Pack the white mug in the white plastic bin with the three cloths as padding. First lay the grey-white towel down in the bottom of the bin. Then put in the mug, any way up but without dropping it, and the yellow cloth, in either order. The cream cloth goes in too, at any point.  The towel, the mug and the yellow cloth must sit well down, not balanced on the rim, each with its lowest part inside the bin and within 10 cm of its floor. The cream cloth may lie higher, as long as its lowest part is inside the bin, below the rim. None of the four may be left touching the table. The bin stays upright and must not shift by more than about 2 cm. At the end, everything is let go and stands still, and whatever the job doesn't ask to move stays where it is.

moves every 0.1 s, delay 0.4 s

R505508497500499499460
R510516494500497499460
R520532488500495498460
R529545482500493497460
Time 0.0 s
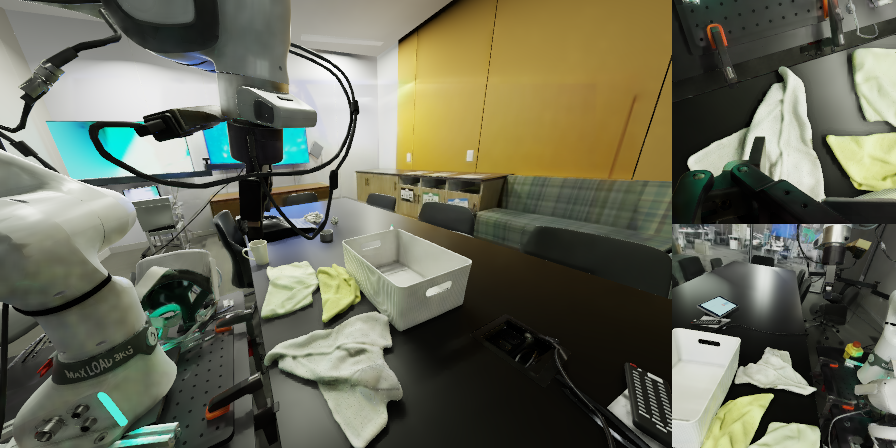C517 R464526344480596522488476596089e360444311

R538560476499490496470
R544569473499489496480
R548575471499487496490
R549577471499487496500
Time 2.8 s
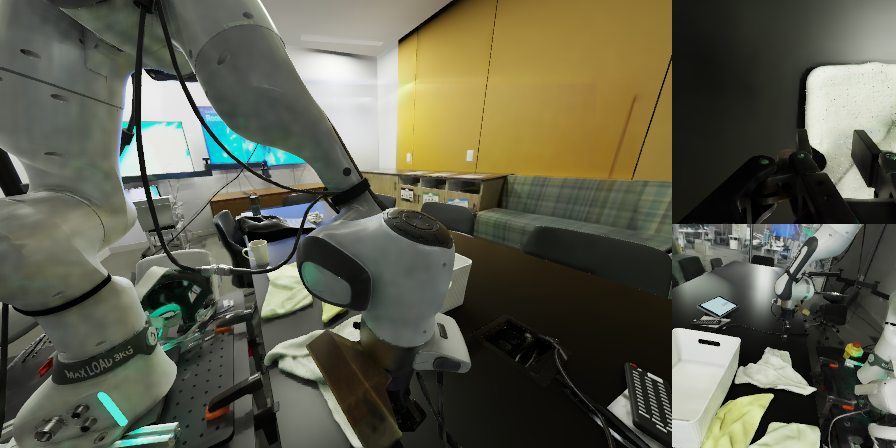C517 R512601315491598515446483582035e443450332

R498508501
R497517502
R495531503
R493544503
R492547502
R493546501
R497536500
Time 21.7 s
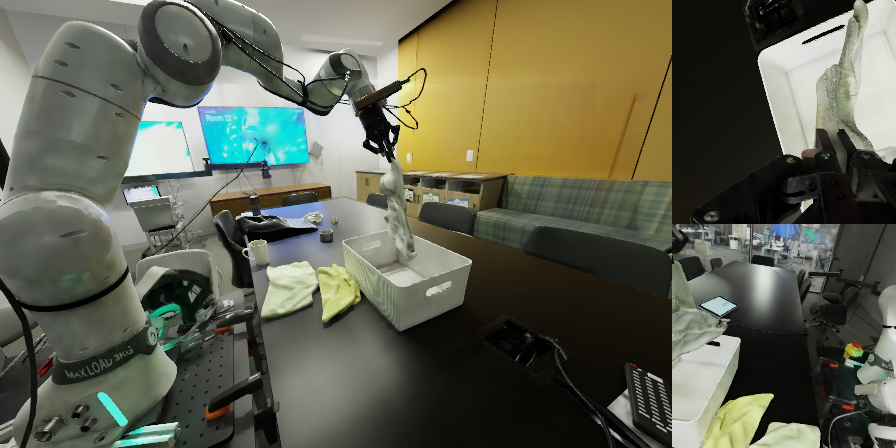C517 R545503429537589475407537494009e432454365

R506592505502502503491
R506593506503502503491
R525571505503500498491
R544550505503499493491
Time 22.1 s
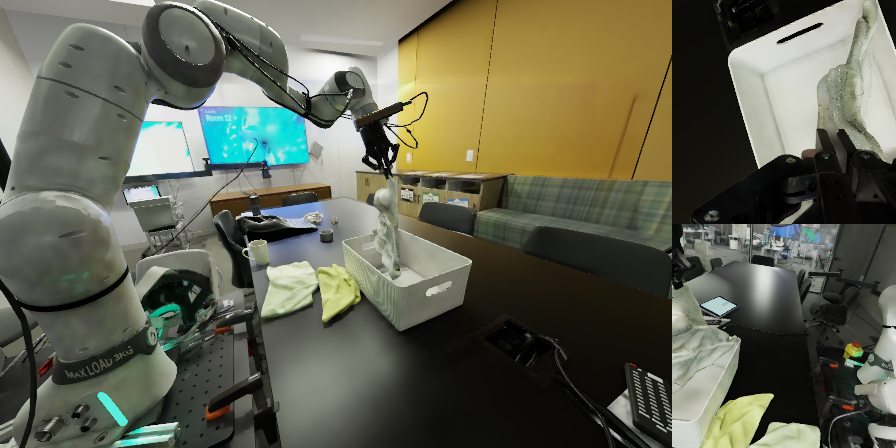C517 R544519427530591473405530494009e433455366

R562528504502498488491
R575515503501497485491
R580514504500496483491
R582518506500496482491
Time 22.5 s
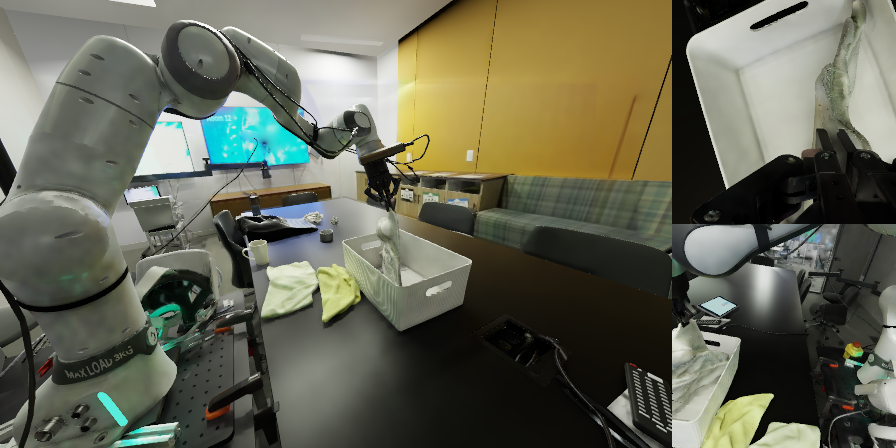C517 R546545427527592473404527495009e437460369

R569539507500496484491
R556558509501497486491
R544572509501497488491
R537578509502497489491
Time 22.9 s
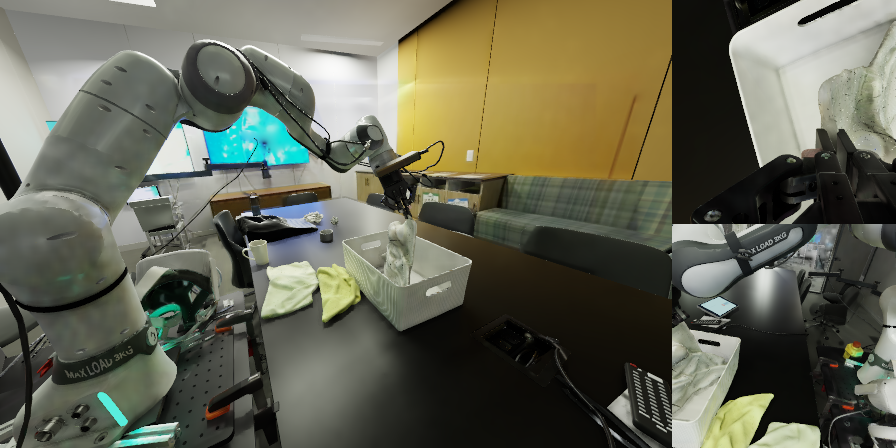C517 R563550425539589475408538493009e443466371

R532573509502498490491
R530566508502498491491
R525551507501499492491
R522539507501499493491
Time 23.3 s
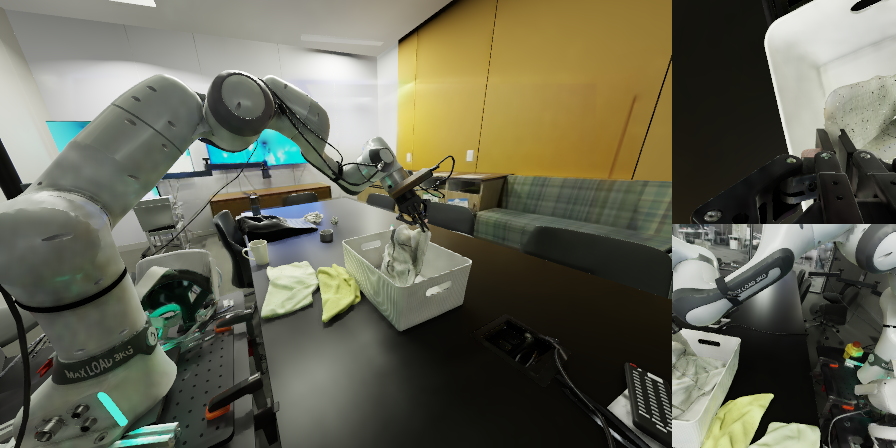C517 R576565425549584477413548491009e450477374

R519522507501499494514
R516511508501499495514
R514504508501499496514
R512503507501498497505
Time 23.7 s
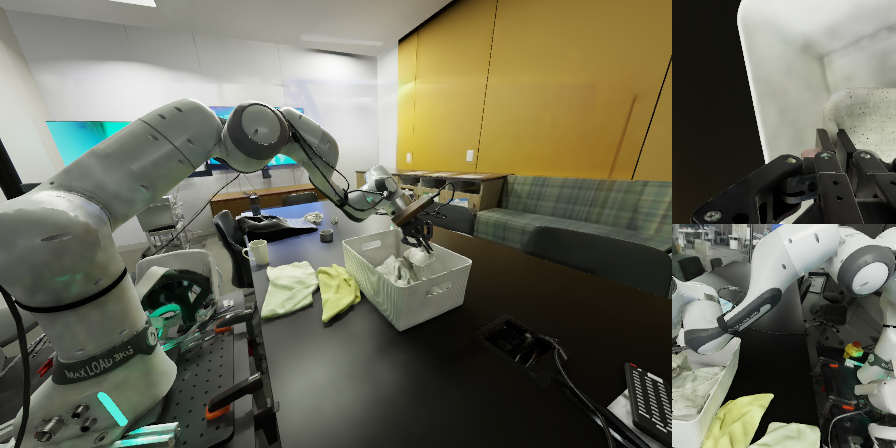C517 R581584425554581478416553490009e454488377

R511503506501499497500
R510505505501499497500
R509506504
R506506504
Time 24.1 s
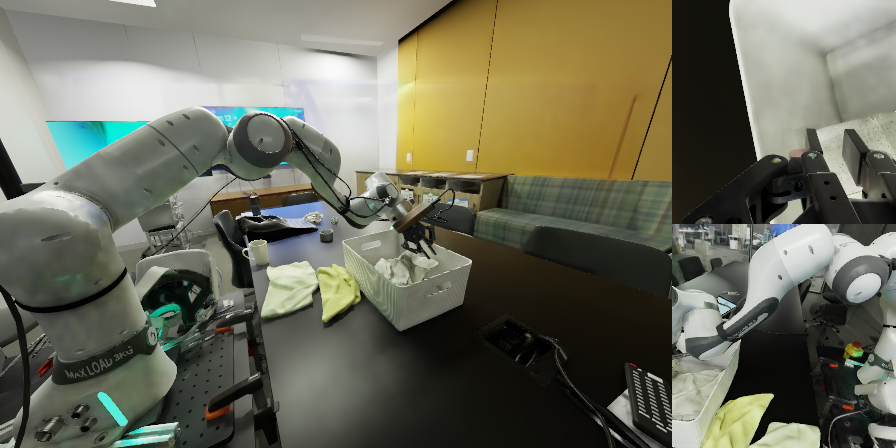C517 R582587426555580478417555491023e455492377

R504504503
R502500502
R500498501
R499497500
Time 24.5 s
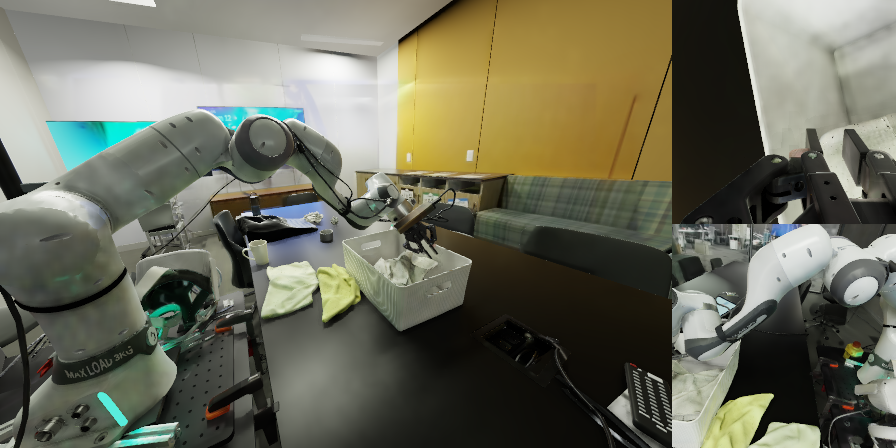C517 R584587426557579479418557490023e456493378

R498498499
R497499499
R497500499
R497500499
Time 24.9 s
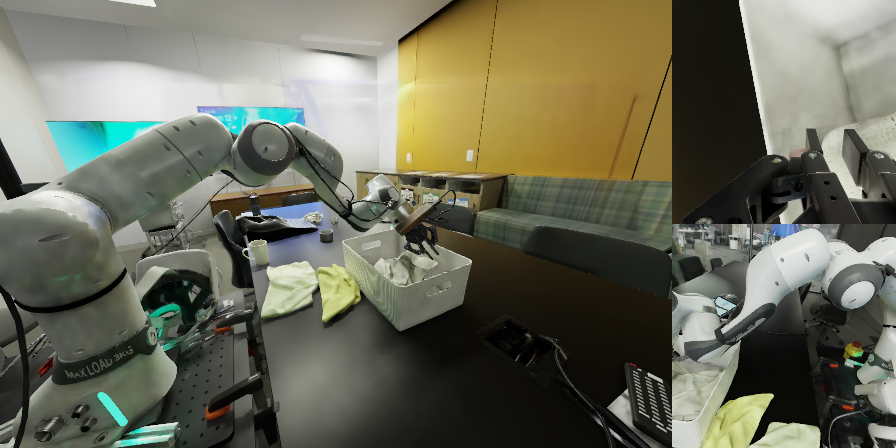C517 R586588427558579480419558490023e456495378

R497500499
R497500499
R497500499
R497500499
R497500499
R497499498
R498499498
R498499498
R499499499
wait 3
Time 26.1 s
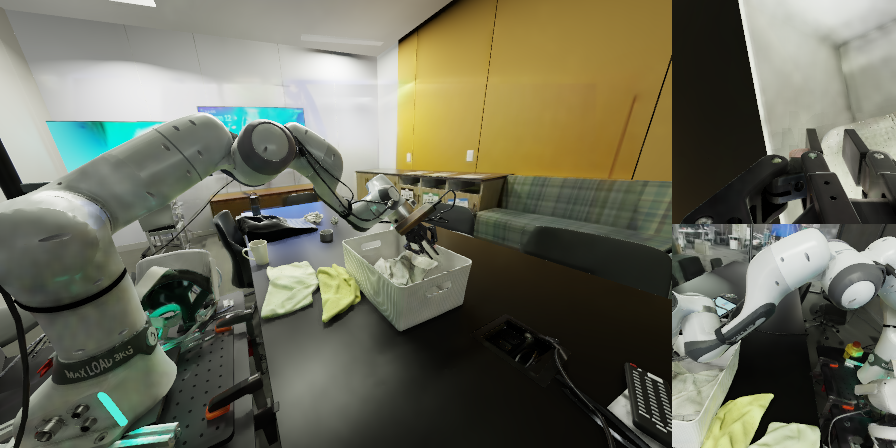C517 R585588427558579480419557490023e456495378

hold
hold
R494492502
R489484504
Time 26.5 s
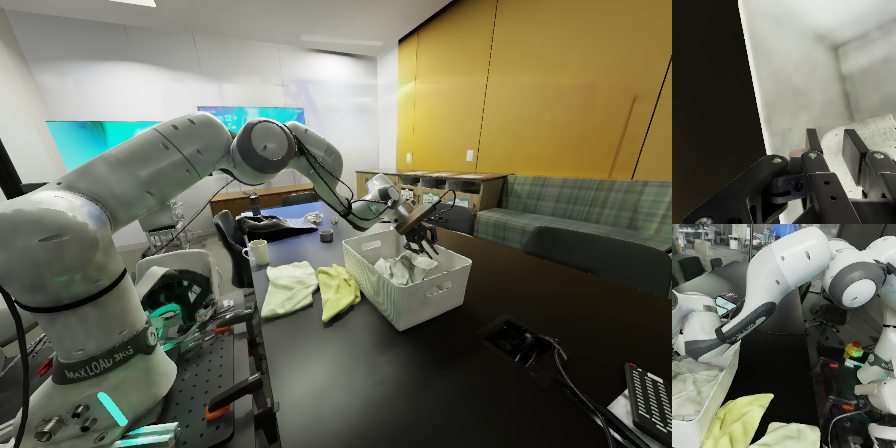C517 R585588427558579480419557490023e456494377

R477470507
R466459509
R450450507502493510522
R438445503505486519522
R430443495507480527519
R427443488508477531510
R433450485507479528500
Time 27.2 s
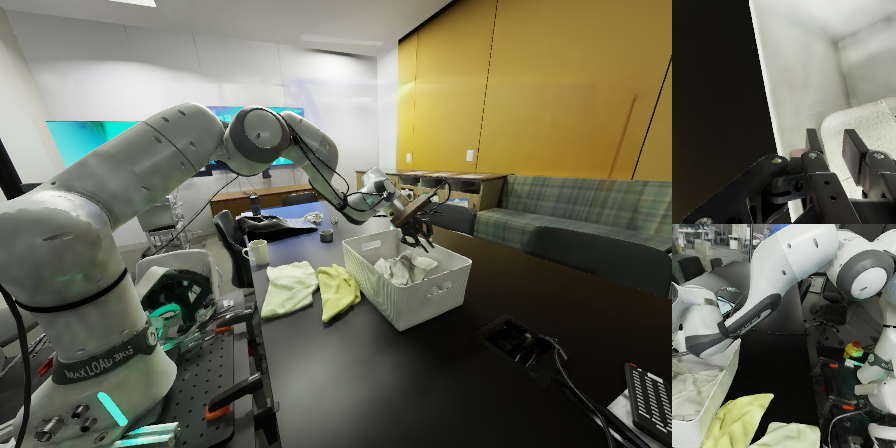C517 R580580430558579481419557490024e453487376

R439459486506480525500
R452475490504485519500
R464486493503488515500
R479497495502493510500
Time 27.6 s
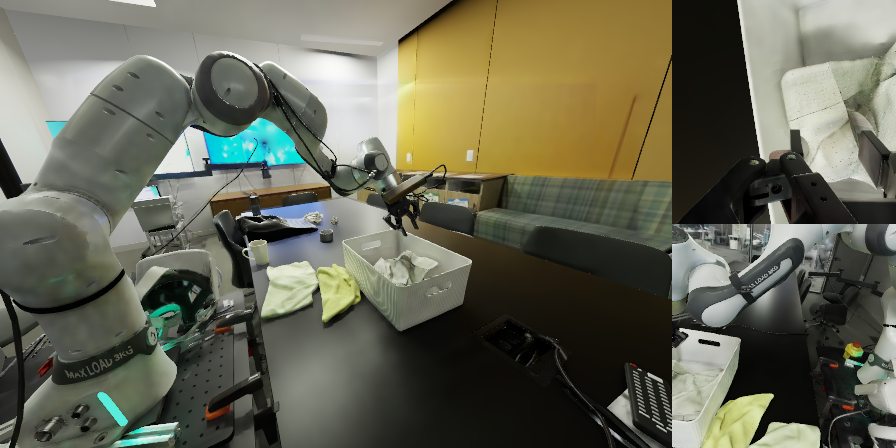C517 R563564433541591497411539478045e448468367

R490503496502496507500
R497505496501498505500
R499504496501499504500
R500503497501500504500
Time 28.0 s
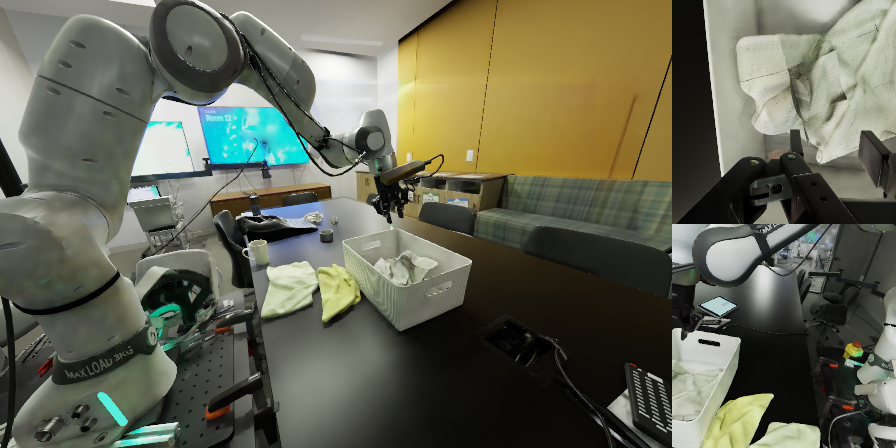C517 R550553431524597506409525466045e443457357

R501502497501500503500
R502501497
R503500498
R503500500
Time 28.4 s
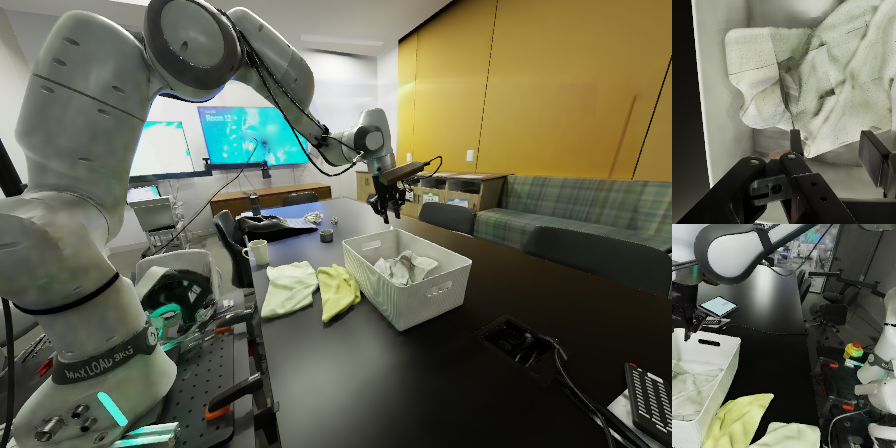C517 R548553431522597507410523464045e443456356

R502500501
R503499502
R503499502
R502500502
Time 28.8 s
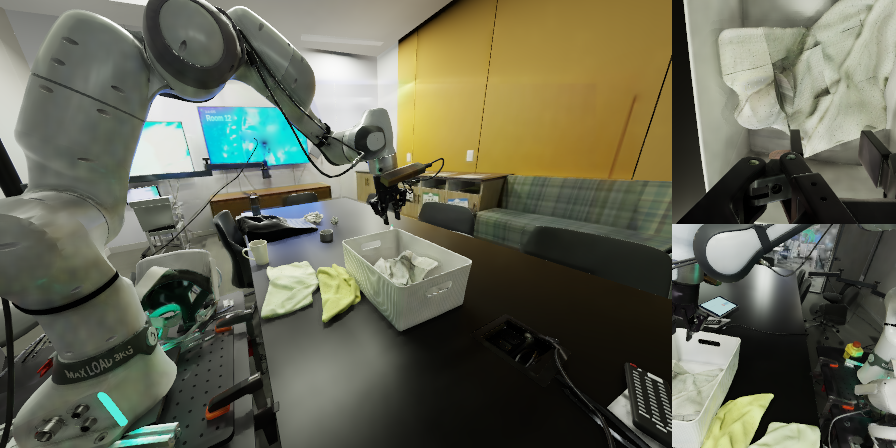C517 R547554430519598508409521464045e443456355

R502501502
R501502502
R501502502
R492504505502500502500
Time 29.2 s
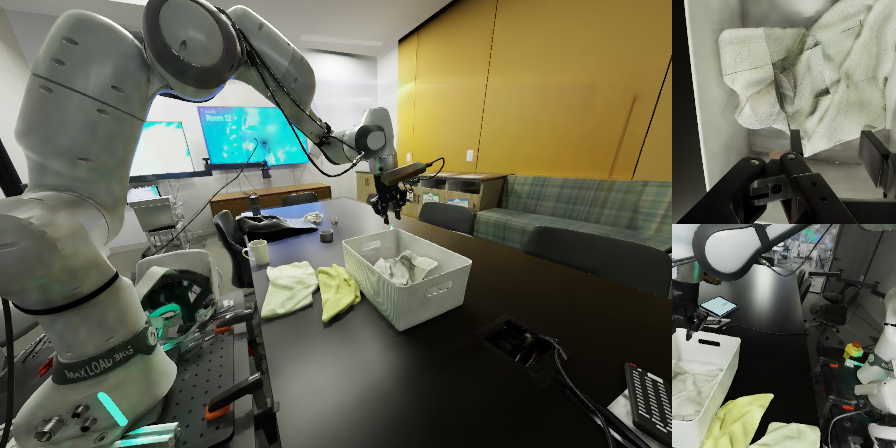C517 R548553430519598508409521464045e443456355

R482504509504499504500
R464506515508498507500
R448507518510497509500
R431508521514497511500
R420506521516497512500
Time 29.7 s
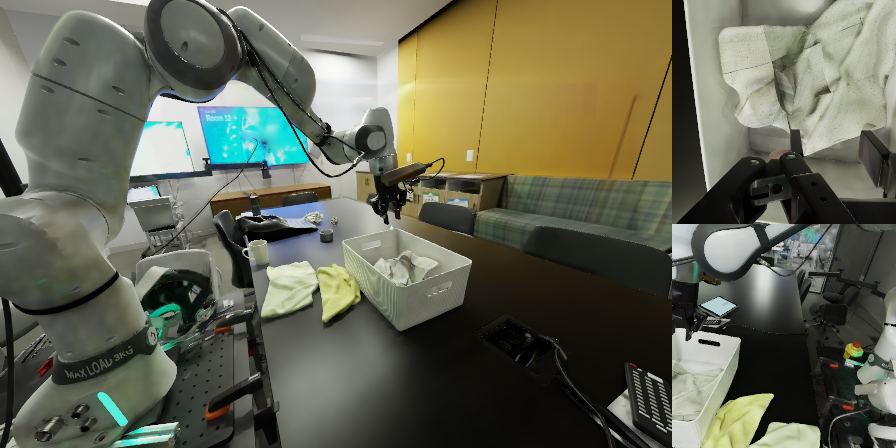C517 R547554431518598509409520464045e443456355

R414505520518497512500
R412506518518497511500
R412509516517497511500
R413512515517497511500
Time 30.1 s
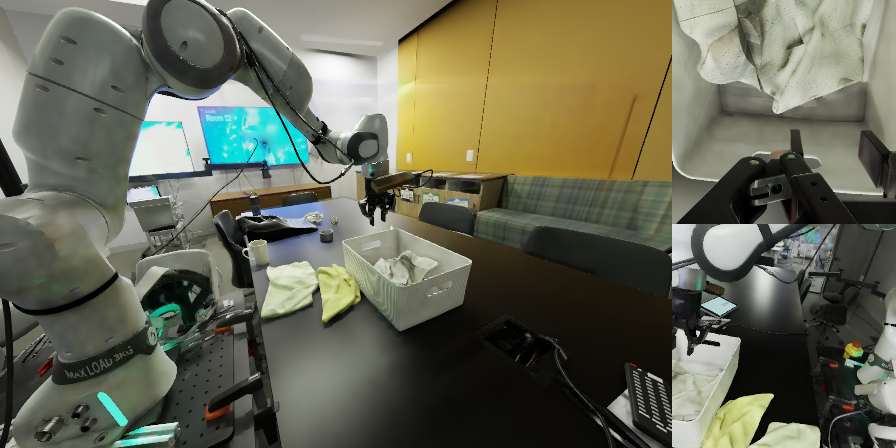C517 R533557440506598520408513463045e442455355

R416515515515498509500
R419517515513499508500
R421520515511499506500
R421522516510499506500
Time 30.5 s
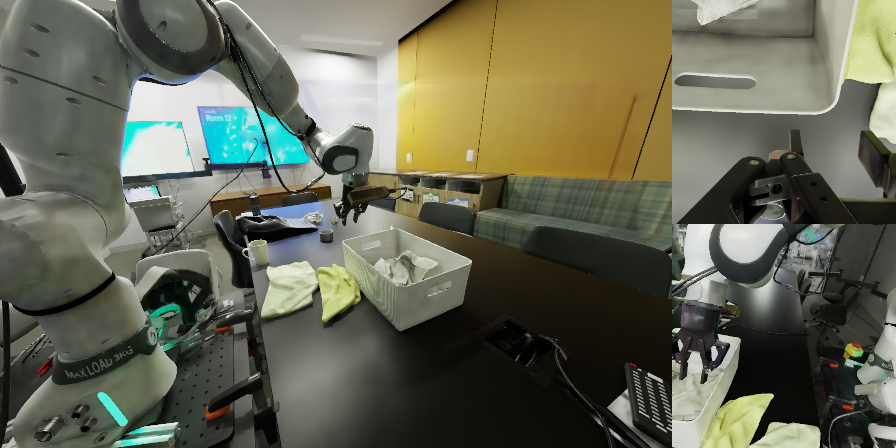C517 R507560451488591539408505461045e437450352

R423524516509500505500
R426527517509500505500
R428530519509499505500
R429533521509499506500
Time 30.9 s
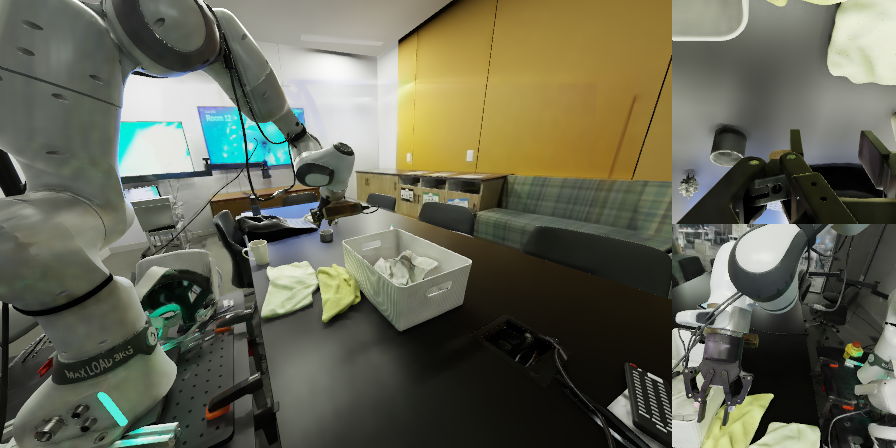C517 R482564462474581553409499458045e435449351

R431535522509499507500
R431535523510499507500
R433535523509499507500
R435534525509499507500
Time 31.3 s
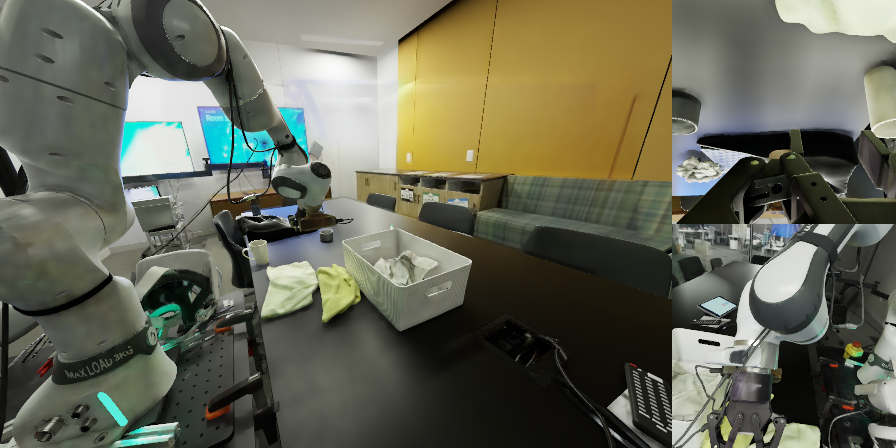C517 R456569472466570562411496455045e435450354

R446530524508499506500
R455527522507500504500
R469523516504500502500
R479519510
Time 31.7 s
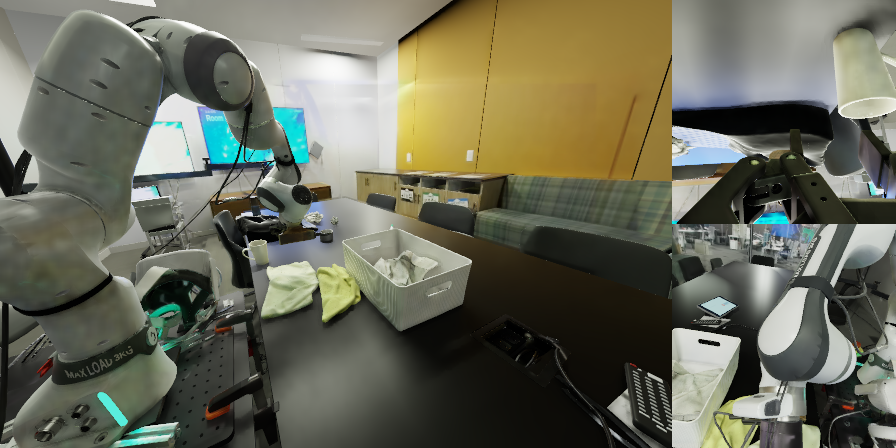C517 R433577480457559569412492452045e443458359

R490513503
R496509499498500497500
R499506495497500497500
R499506493496500497500
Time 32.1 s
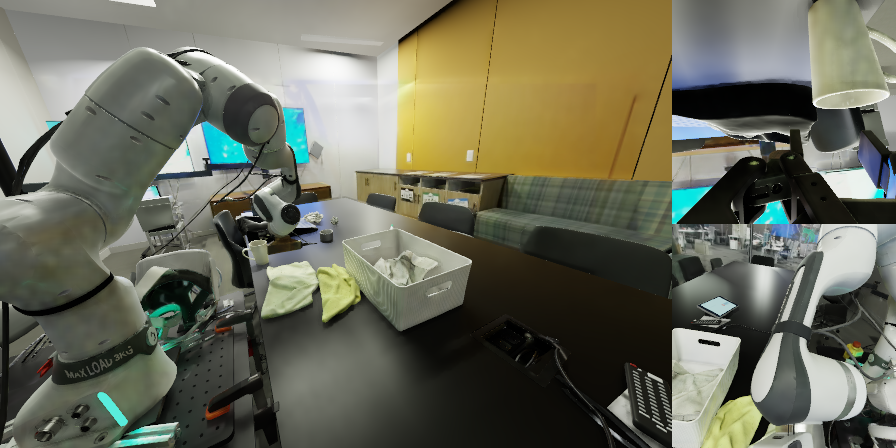C517 R419583488452548574414490451045e450468364

R499506492496500497500
R498507492496500497500
R498506492497500497500
R497504493497500498500
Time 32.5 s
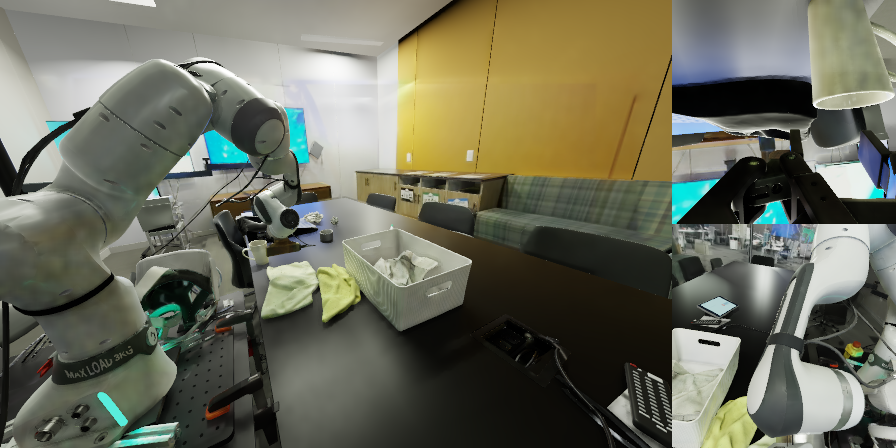C517 R417584490452546575414490451045e452472366

R497503494
R498501496
R499500497
R501499498
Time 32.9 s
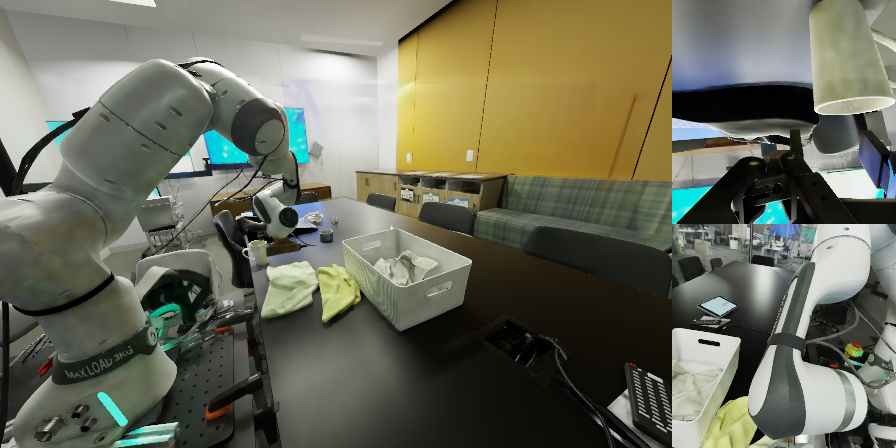C517 R417585489453549574413491451045e452472366

R501499499
R501498499
R501498499
R501498499
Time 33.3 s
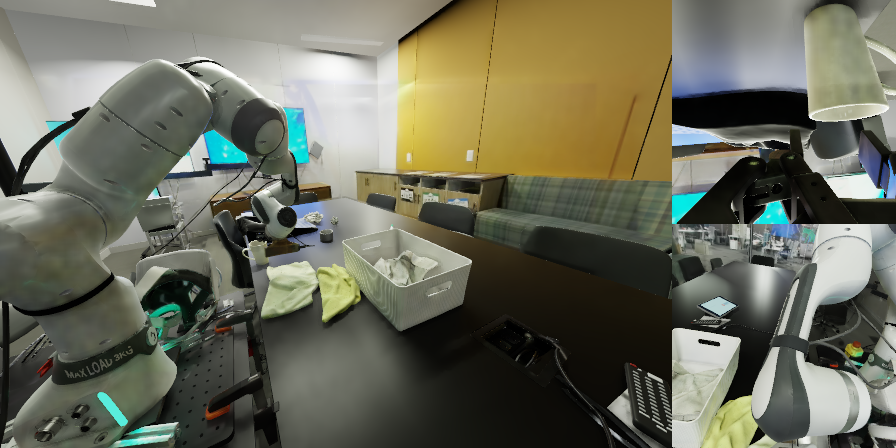C517 R416586488453550573413490451045e452471366

R501498499
hold
hold
hold
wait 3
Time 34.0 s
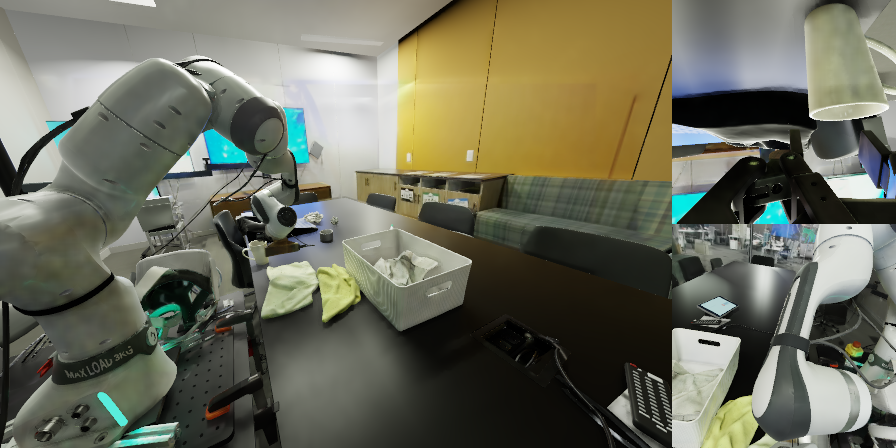C517 R417586488454550573413491451045e452471366

hold
R495502509
R489504517499500499500
R481506529498501498500
R477509539497501496500
R478513541498501496500e476514540
R482517538498502497500e476515539
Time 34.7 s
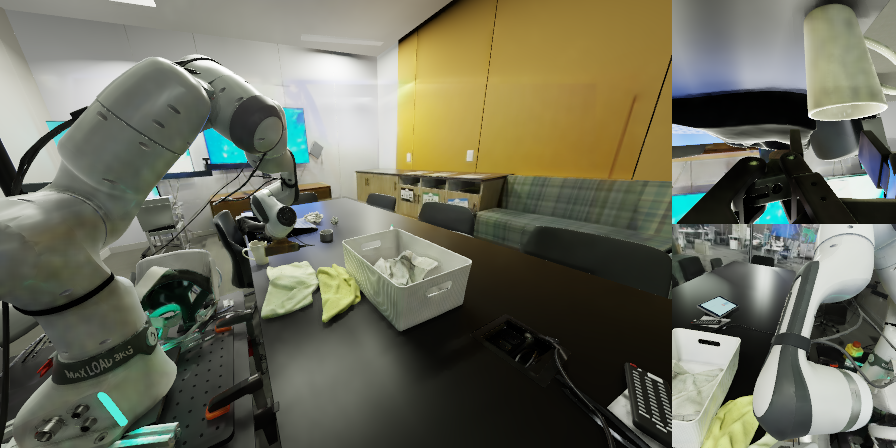C517 R416585488454550573413491451045e451471367

R489521532498502498500
R495521527
R498522524
R499524523e490521524
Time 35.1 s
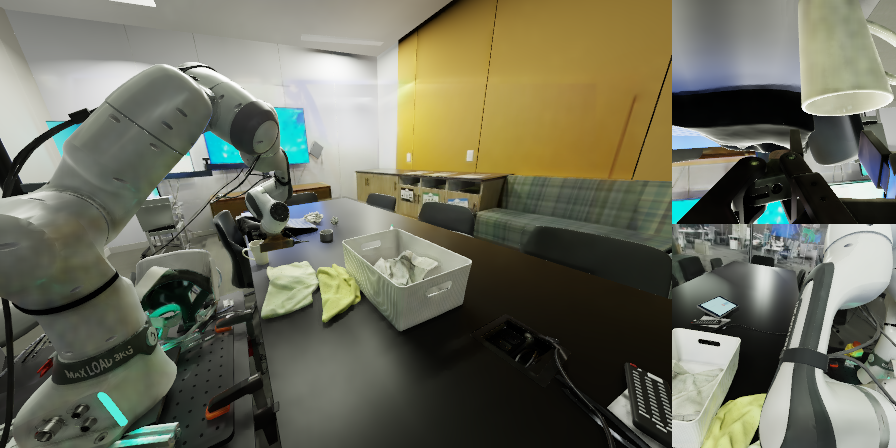C517 R409585496455553572413492451045e446471373

R497527522e488521525
R494528523
R491524523
R491523523
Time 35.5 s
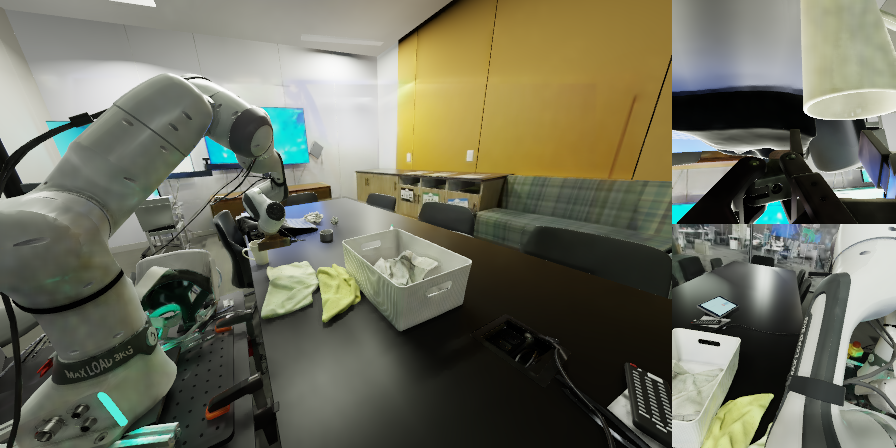C517 R405588502456554572413493451045e440473380

R496520518e492519518
R499518513e494515514
R500515510
R500512508
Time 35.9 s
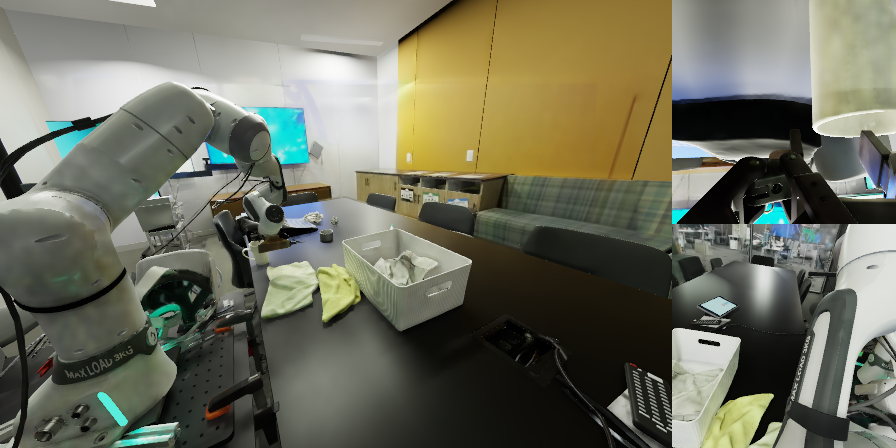C517 R404592506457555571413494452045e437476385

R499511507
R499511506
R499511505
R499509503
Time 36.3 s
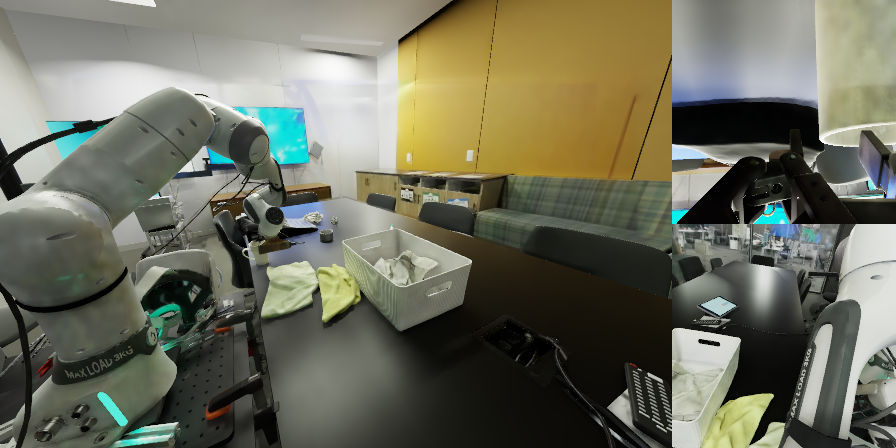C517 R403594509457555572412494452045e435478387

R499505502
hold
hold
R500497500
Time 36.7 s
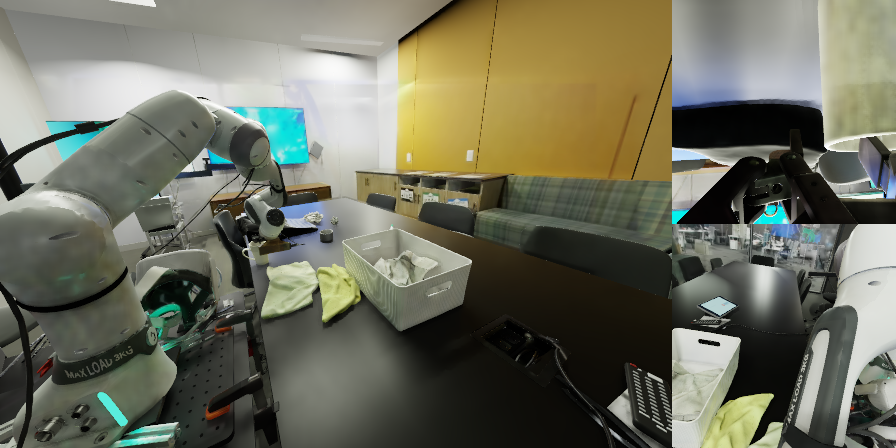C517 R403596510457555572412493453045e435479388

R499497499
R499498498
R499498498
R500498498
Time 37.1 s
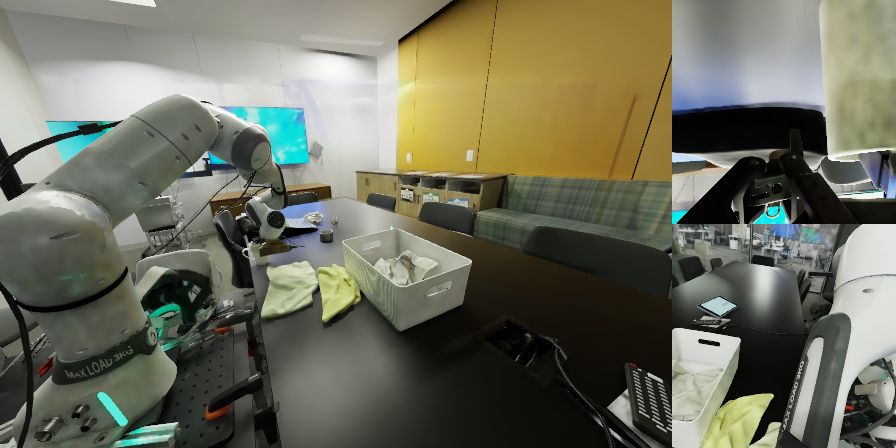C517 R403598510457554572412492453045e435481389

R500498498
R500498498
R500498498
R500498498500500499460
R500499498500500499460
R500499497500500500460
R499500497500500500468
R499501497500500500479
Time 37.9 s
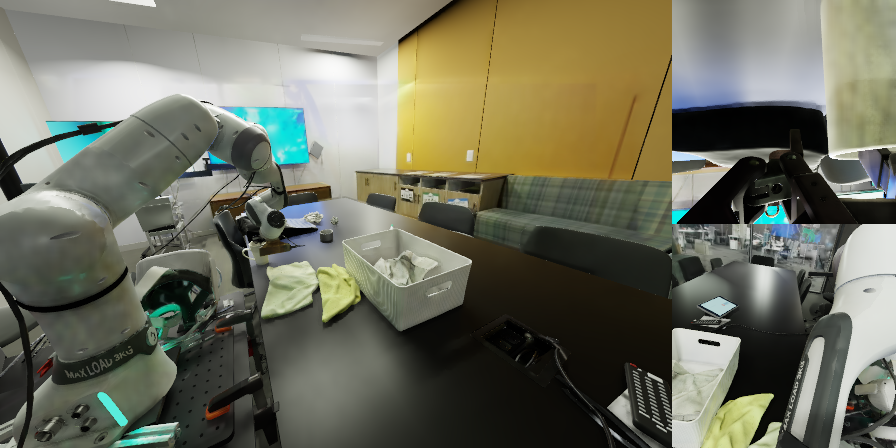C517 R403597511457554572412492453043e435481389

R499500497500500500489
R500501498500500500495
R501501498500500500495
R501501498500500500495
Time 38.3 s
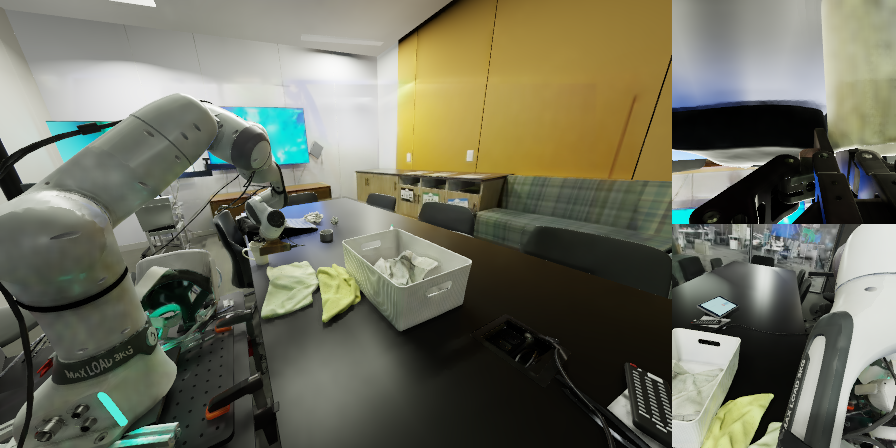C517 R403597511457554572412493453008e435481389

R501501498
R501501498
R501502499
R501501499
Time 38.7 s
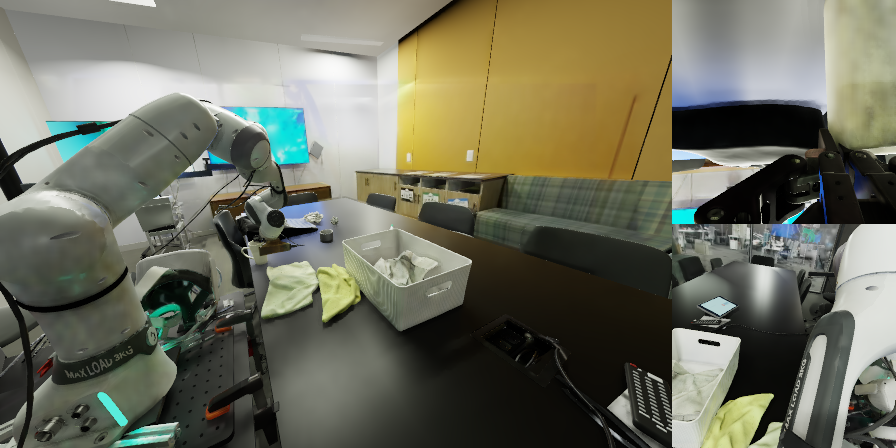C517 R403597510457554572412493453005e435480389

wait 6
R502496495
R505491490
R508486484
R511480480e494471484
R510476481e491468484
R508473485
R503474493
R499476499
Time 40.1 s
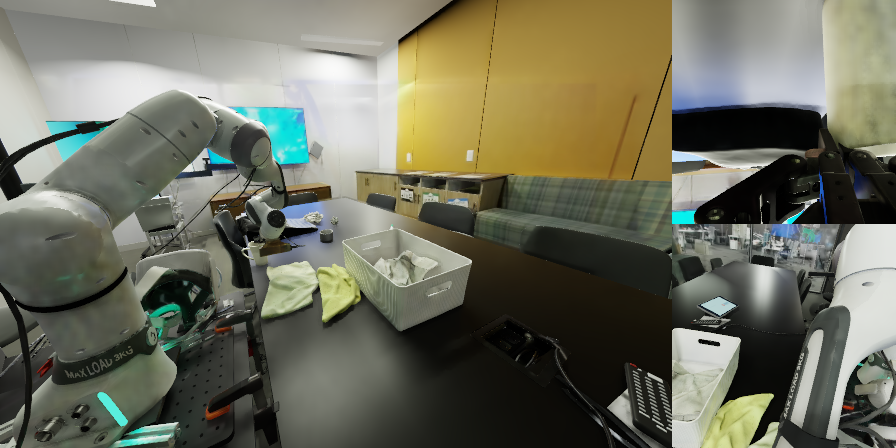C517 R405597507457555572412493453004e436478387

R497480504
R497483506502501503496
R498485508502501503496
R499485508502501503496
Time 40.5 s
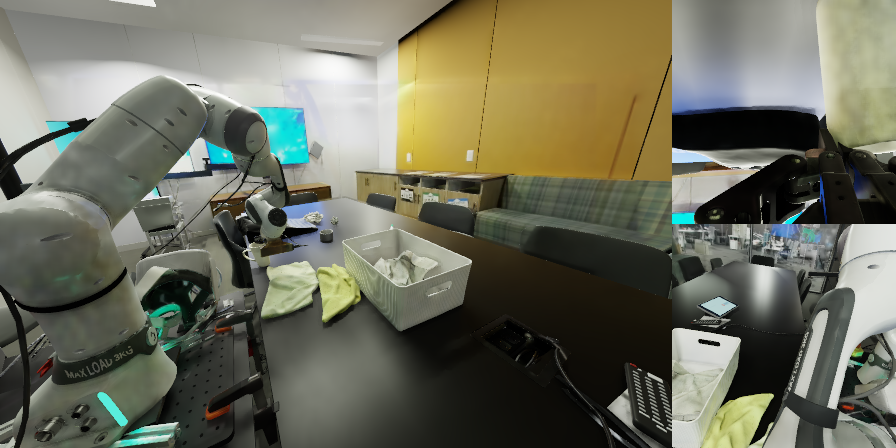C517 R408594501458556571412494452004e436473384

R500486508
R500490506
R499494503
R498499501
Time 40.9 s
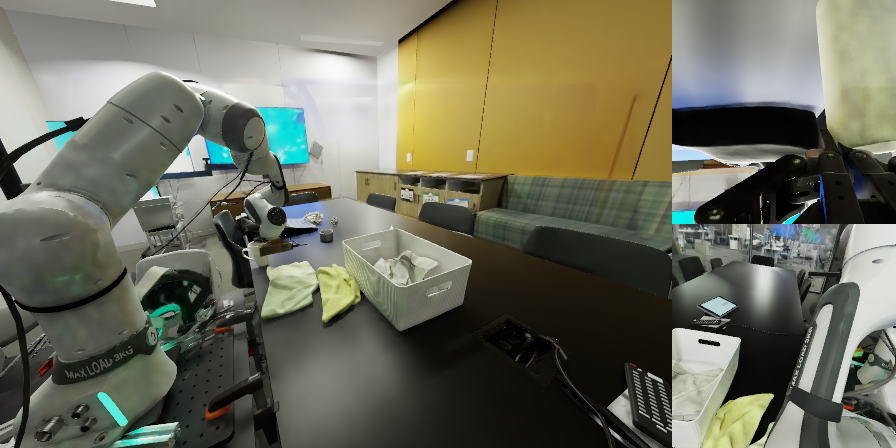C517 R407593500457555571412494452004e435471383

R498502500
R498504499
R499503499
R500502500
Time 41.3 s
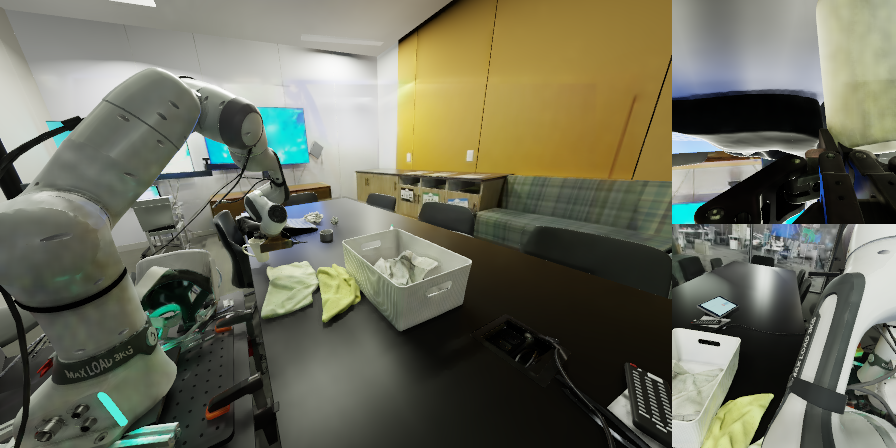C517 R408589502457554573412493453004e434470382

hold
hold
hold
R506495494
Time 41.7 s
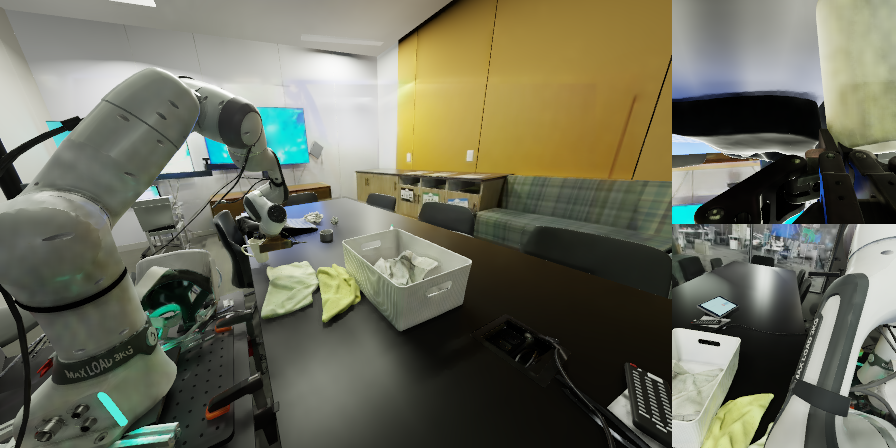C517 R407590502457554572412493453004e434470382

R511489487
R522477472499500499496
R531466459e491457462
R542454447498500499496
R548447439
R555444437496499497496
R559445439494499495496
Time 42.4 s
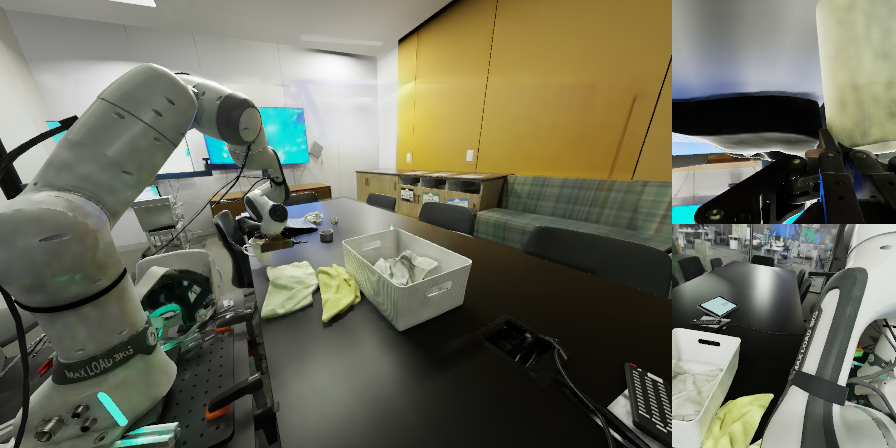C517 R410588499457554572412493453004e434467379

R564447447491500494496
R567449455490500493496
R569451463489501493496
R571454468490501493496
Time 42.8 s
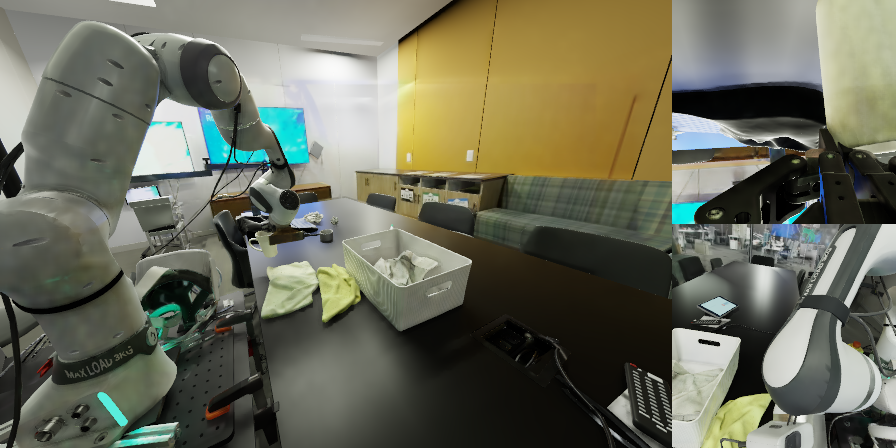C517 R426574486458556571412493453004e430454366

R574456471490501493496
R577456475491501493496
R582461478491501494496
R585465480491501494496
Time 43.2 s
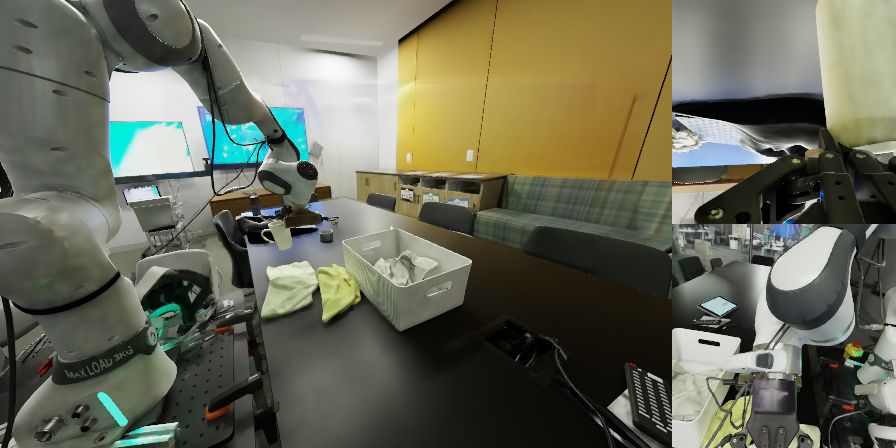C517 R447560473462565565411494454004e423444354

R589475481489500492496
R592484482486500490496
R594498484484500489496
R596508486484501489496
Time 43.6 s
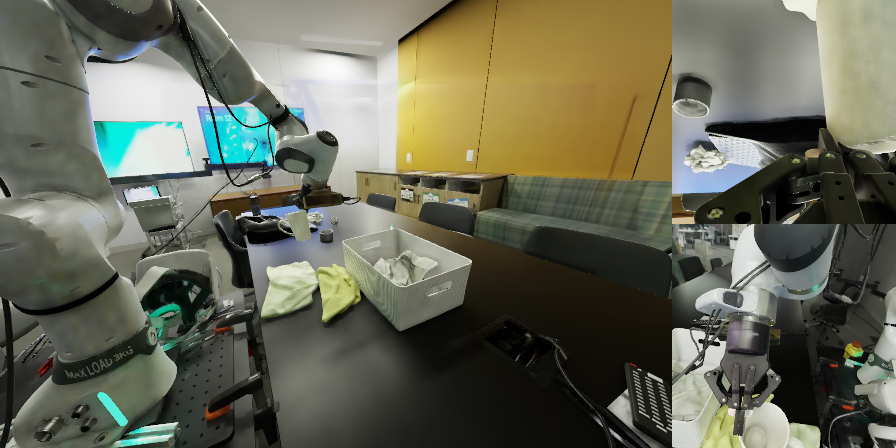C517 R469548462467575557411495455004e420441348

R597517488484501489496
R598522489484500489496
R598524490483500489496
R599524490483500489496
